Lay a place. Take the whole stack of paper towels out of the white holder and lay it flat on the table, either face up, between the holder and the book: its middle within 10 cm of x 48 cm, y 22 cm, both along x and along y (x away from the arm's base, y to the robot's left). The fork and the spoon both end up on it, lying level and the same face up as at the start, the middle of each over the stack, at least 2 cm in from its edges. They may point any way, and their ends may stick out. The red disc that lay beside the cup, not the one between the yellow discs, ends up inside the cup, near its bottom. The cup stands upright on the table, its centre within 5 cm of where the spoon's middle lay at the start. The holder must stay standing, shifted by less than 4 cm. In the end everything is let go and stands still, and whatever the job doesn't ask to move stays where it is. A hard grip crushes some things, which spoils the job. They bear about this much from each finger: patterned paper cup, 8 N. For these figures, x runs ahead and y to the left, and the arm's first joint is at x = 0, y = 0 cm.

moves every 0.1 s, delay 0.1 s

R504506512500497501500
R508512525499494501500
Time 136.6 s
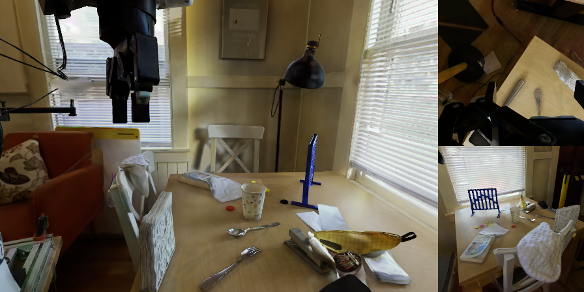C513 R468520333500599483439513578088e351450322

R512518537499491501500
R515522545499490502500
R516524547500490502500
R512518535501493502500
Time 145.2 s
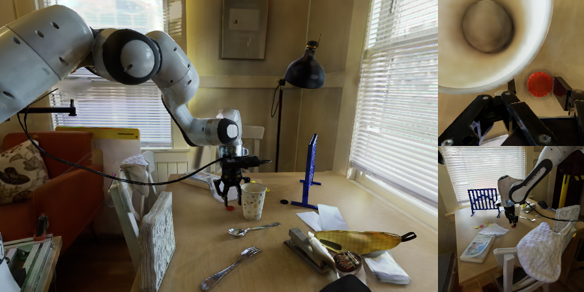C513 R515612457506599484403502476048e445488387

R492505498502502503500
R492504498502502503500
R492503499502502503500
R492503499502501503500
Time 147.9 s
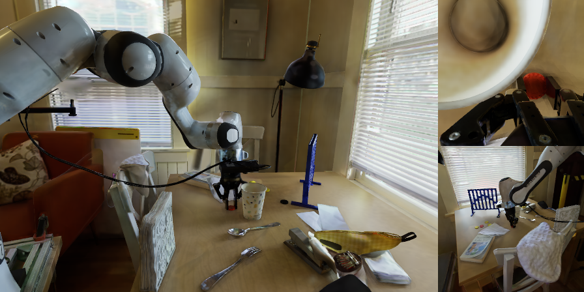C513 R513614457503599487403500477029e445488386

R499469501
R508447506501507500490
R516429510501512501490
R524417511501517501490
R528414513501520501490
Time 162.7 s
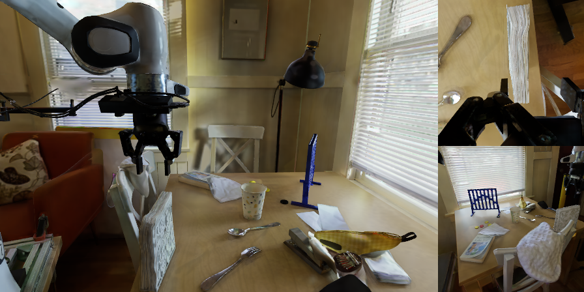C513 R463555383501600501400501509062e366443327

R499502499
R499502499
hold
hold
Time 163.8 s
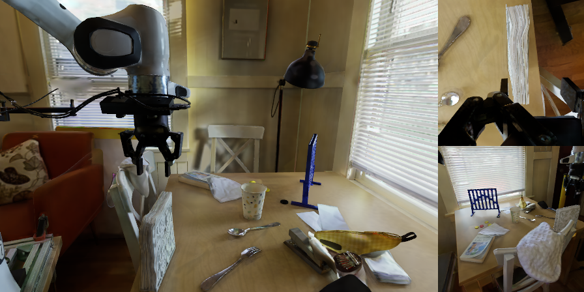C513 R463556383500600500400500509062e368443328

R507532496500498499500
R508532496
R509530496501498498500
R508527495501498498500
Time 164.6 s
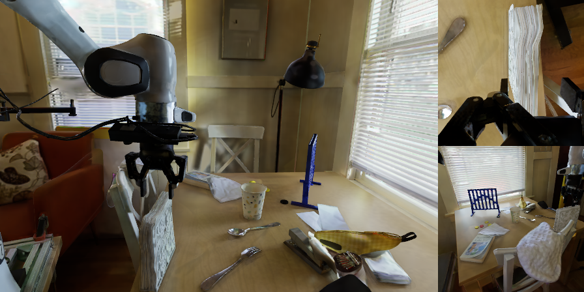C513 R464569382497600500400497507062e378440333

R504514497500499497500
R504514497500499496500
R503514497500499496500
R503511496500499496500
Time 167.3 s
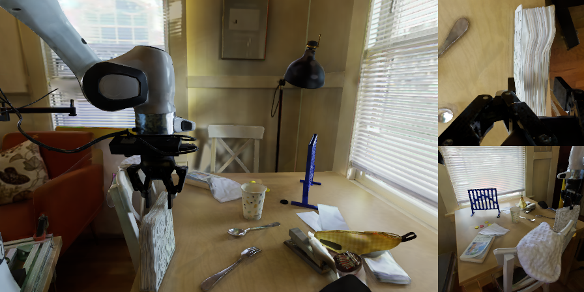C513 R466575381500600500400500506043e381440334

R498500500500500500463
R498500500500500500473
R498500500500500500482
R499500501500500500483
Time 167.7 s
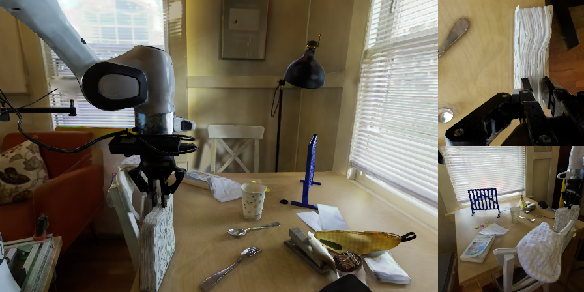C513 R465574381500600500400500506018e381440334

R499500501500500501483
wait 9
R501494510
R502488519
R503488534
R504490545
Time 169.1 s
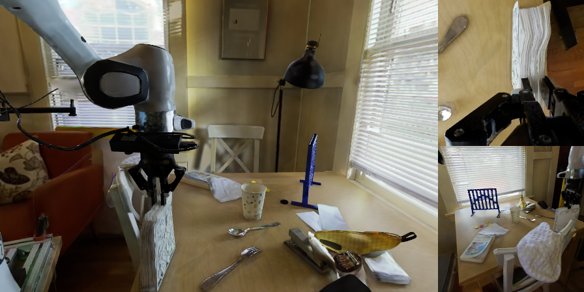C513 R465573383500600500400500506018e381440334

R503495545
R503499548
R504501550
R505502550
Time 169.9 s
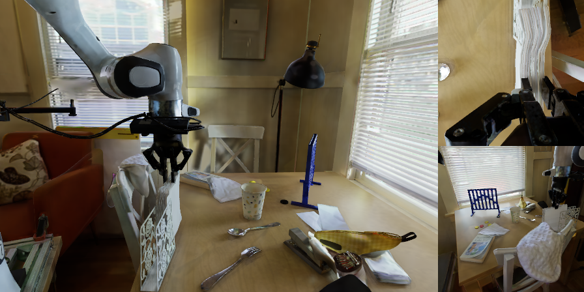C513 R467569408501600500400501505018e390440342

R505503554500504503490
R505503550500504504490
R505508547502509508490
R505511544503514513490
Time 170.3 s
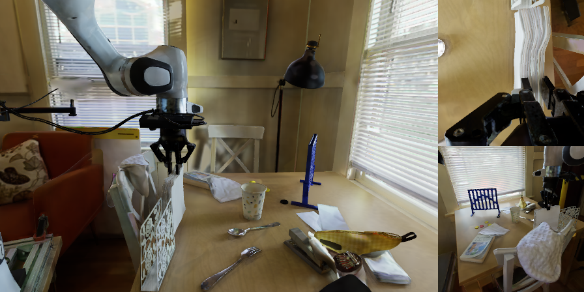C513 R468568422499600501400499508018e397441348

R505514542504518517490
R506515541505519519490
R508516540505520519490
R509516538505521519490
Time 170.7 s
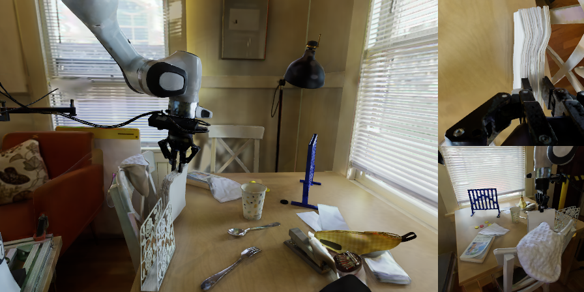C513 R468570433486599506404485523018e407444355

R513517532506519520490
R517517527506517522490
R527519513508512523490
R537520501510507523490
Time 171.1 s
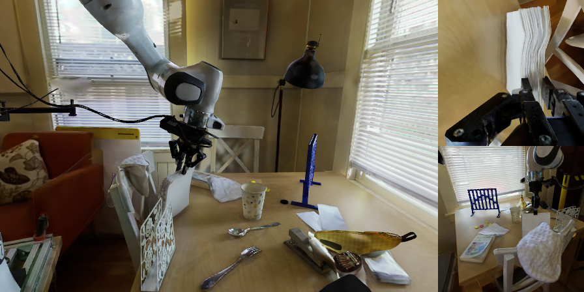C513 R470574440469594514414466538018e417448360

R532517499509503517490
R534520495510501516490
R532522496510500517490
R525519499509500515490
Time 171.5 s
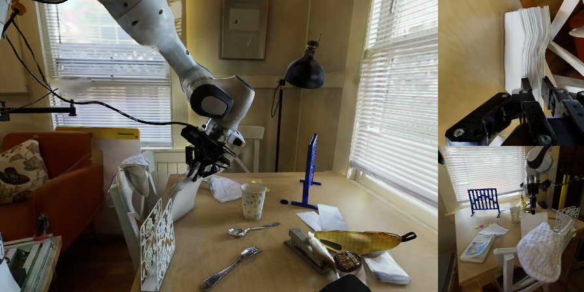C513 R479578437454586522424449539018e430455361

R528526498510500515490
R531531496510500515490
R526527499509500513490
R527532498509500512490
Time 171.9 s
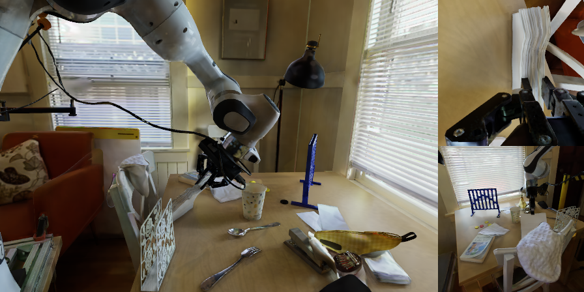C513 R486584433442577527432436536018e441464362

R525533499509500511490
R521529502508500509490
R519528503507501508490
R517525503506501507490
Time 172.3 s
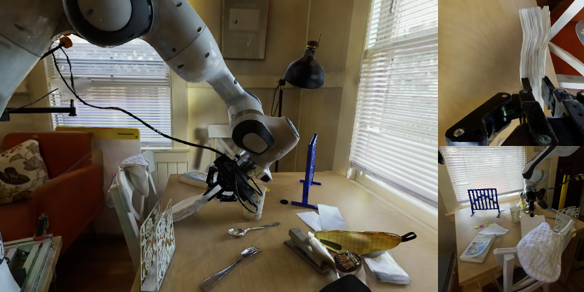C513 R492592430435570530438428532018e451474361

R515522504506501506490
R512518504506501505490
R511516504505501504490
R509514504505501503490
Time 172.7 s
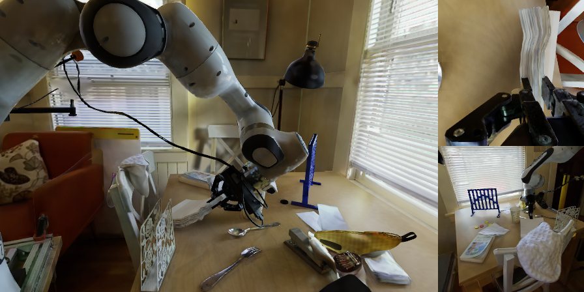C513 R495597430432566532442425531018e456482361

R508513504505501503490
R508512503505501503490
R508512502504501503490
R508513502504501503490
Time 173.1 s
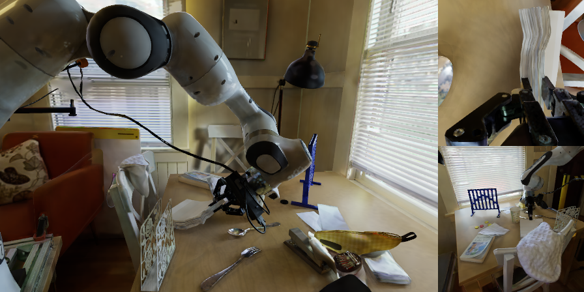C513 R496600430430564532443423530018e458486361

R507511502504501502490
R506509503504501501490
R504507503504501501490
R504505503503501501533
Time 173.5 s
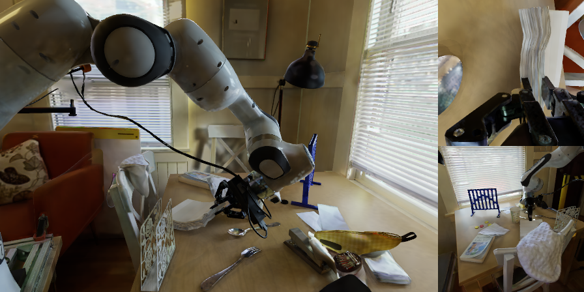C513 R497602429430563533444422529018e459489361

R503504503503501501533
R503504503503501501531
R502504502503501501521
R502503502503501501512
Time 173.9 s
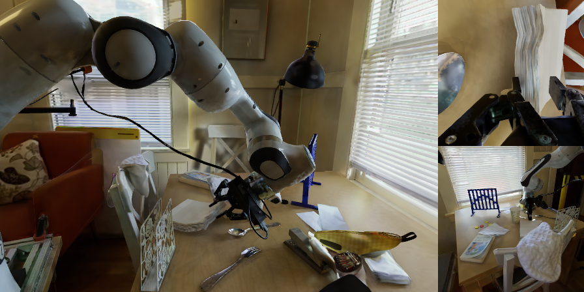C513 R497603430430562534444422528043e460490361

R501502501
hold
R500499501
R499498502
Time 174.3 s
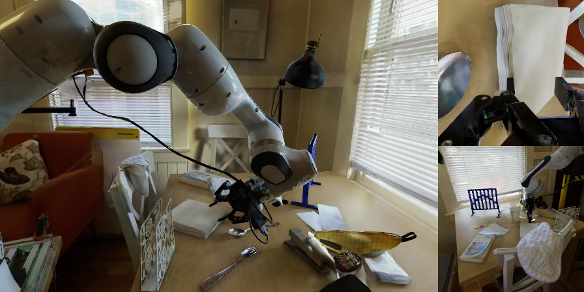C513 R498604430429561536445421527050e461491361

R499498502
hold
hold
hold
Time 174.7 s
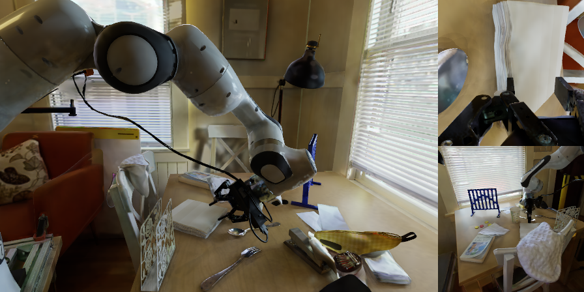C513 R498603430429561536445421527050e460491361

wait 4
R509492493499501499500
R519483486
R523481473494503493500
R523481462490506487500
R516485454486507482500
R509488451483508478500
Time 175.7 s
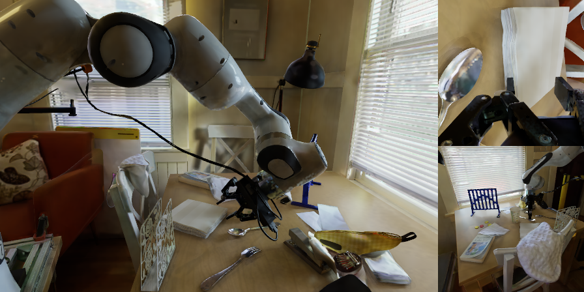C513 R505599425434565538442424531050e459487358

R502491449482509477500
R498493448481509476500
R496496446480509476494
R496497446480509476494
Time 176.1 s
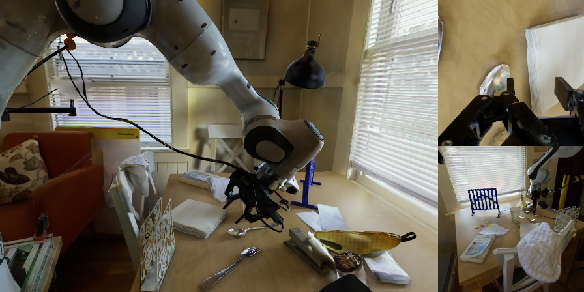C513 R511597412453582533432442546049e451473356

R497499446480509477500
R498500448481509478500
R496499461485506483500
R497499466487506485500
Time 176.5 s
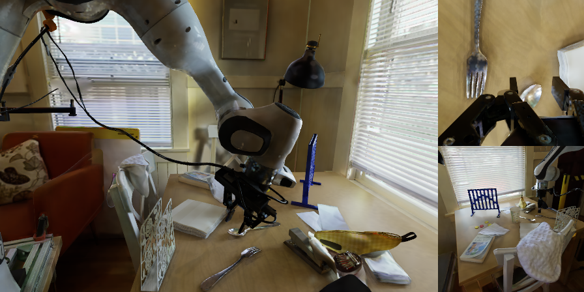C513 R512598398473594521428466560044e441462356

R499500469488505486500
R501500470488505486500
R500499476490504488500
R500498480491503489500
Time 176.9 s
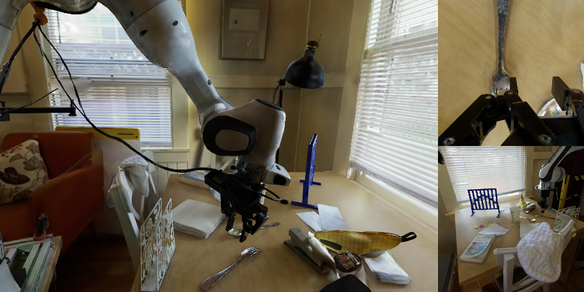C513 R513599390484598512428480567044e437458356

R500497483492503490500
R501497484493502491500
R501496486494502492500
R501496487494502492500
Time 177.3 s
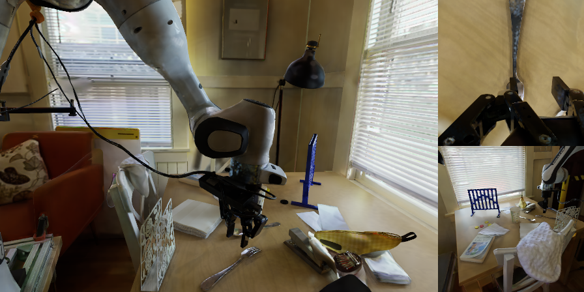C513 R513600386491599506429489570044e434457357

R501496487495502492500
R501496488495501492500
R500496491496501493500
R499495494497500494500
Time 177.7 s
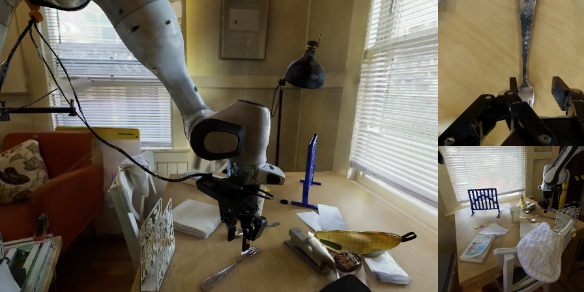C513 R514601382495600502431495572044e433456357

R499495497498500495500
R499494498498499496500
R499494498499499496500
R500494498499499496500
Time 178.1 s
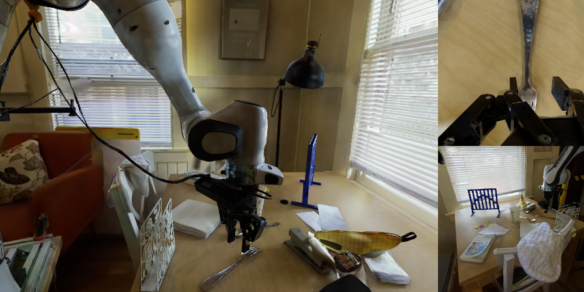C513 R514601382497600501431497572044e433456357

R499495499499499497500
R498496499
R499498500
hold
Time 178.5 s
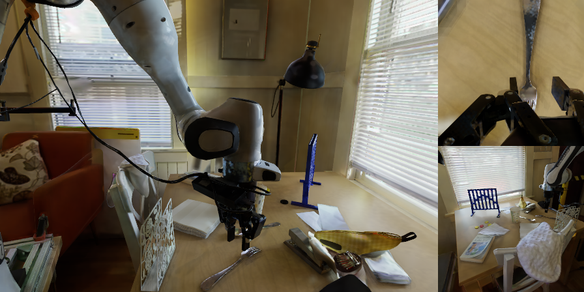C513 R514599381500600500430500572044e431454357

hold
R501502500
R501502500
hold
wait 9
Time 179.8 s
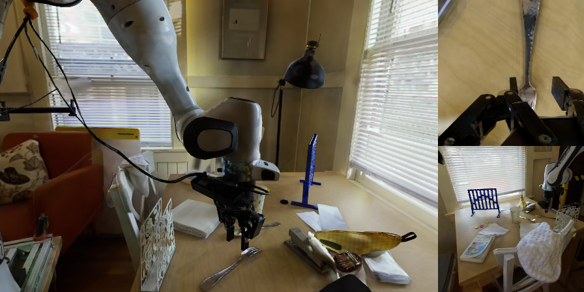C513 R513599381500600500430500572044e431454357

R502500501
R502500501
R502499501
R501511501500500500488
R501521500500500500488
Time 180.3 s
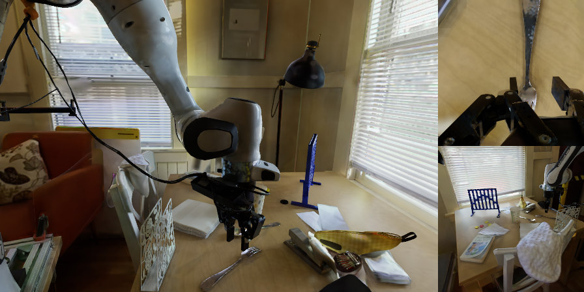C513 R513600381500600500430500572042e431455357

R500524500500500500492
R499526501
R500524502
R500520503
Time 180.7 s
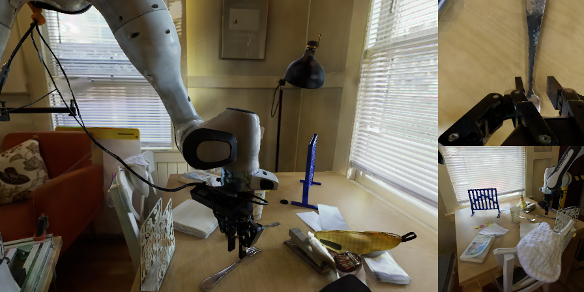C513 R513606380500600499430501571032e434457359

R501515503
R501512503
R501510503
R501509503
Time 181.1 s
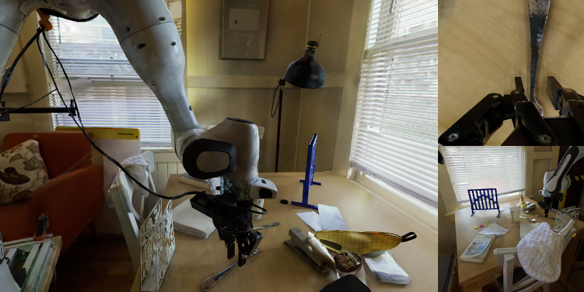C513 R513611381501600498430502571032e437460360

R501510503
R500508503
R500507503
R500505503
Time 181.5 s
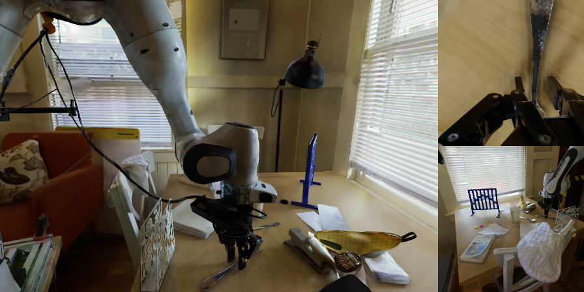C513 R513613380501600498430502571032e439461361

R500504503
R500502503502502501500
R500501503502502501500
R500501503502502501500
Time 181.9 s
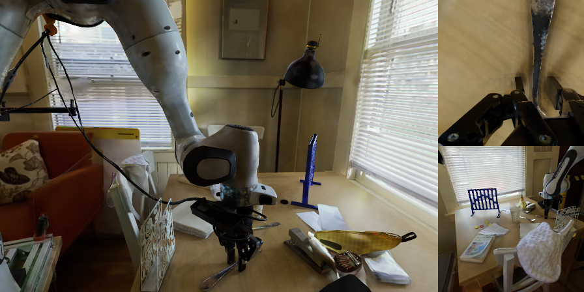C513 R513614380501600498430502571032e439462361

R500501503502502501500
R499501502
hold
hold
